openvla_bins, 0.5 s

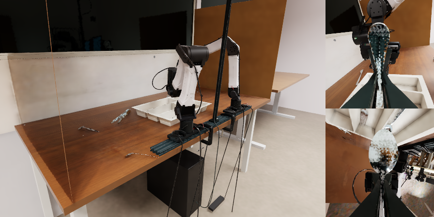R 119 -158 1203, -44 69 -58, 90 34 -27, 6. L 118 -176 1178, 39 -36 85, 90 34 -27, 9. Camera 428, 0 -95 -31

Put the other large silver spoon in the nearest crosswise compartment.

128 128 128 129 128 128 89 128 128 127 129 128 128 0
